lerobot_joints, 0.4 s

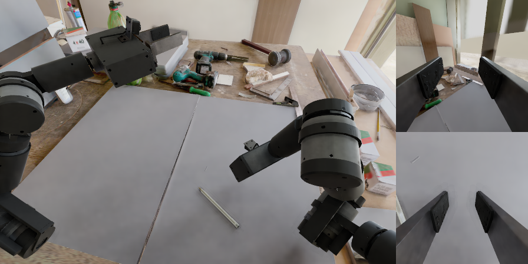R joints 148 -105 43 107 32 -136 -132, 430 -169 69, 33 9 -94, 40 -92 5, 38. L joints -132 -93 127 -110 -36 46 0, 597 24 366, 49 -87 8, -87 -50 0, 50. Torso joints 499. Base. Head -5 45. Camera 152 -6 526, 68 -5 -73, -7 -100 -1
{"right_j1.pos": 147.8, "right_j2.pos": -105.3, "right_j3.pos": 43.2, "right_j4.pos": 107.1, "right_j5.pos": 32.0, "right_j6.pos": -135.8, "right_j7.pos": -131.5, "right_grip.pos": 45, "left_j1.pos": -131.6, "left_j2.pos": -92.8, "left_j3.pos": 127.3, "left_j4.pos": -110.2, "left_j5.pos": -35.7, "left_j6.pos": 46.0, "left_j7.pos": -0.4, "left_grip.pos": 58, "t1.pos": 499.2, "forward.pos": 0.0, "left.pos": 0.0, "turn_left.pos": 0.0, "pan.pos": -5.1, "tilt.pos": 45.0}

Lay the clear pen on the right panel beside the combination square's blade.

{"right_j1.pos": 147.2, "right_j2.pos": -113.5, "right_j3.pos": 36.5, "right_j4.pos": 105.3, "right_j5.pos": 39.6, "right_j6.pos": -134.5, "right_j7.pos": -125.8, "right_grip.pos": 44, "left_j1.pos": -131.6, "left_j2.pos": -92.8, "left_j3.pos": 127.3, "left_j4.pos": -110.2, "left_j5.pos": -35.7, "left_j6.pos": 46.0, "left_j7.pos": -0.4, "left_grip.pos": 58, "t1.pos": 499.2, "forward.pos": -0.1, "left.pos": 0.0, "turn_left.pos": 0.0, "pan.pos": -5.0, "tilt.pos": 44.9}
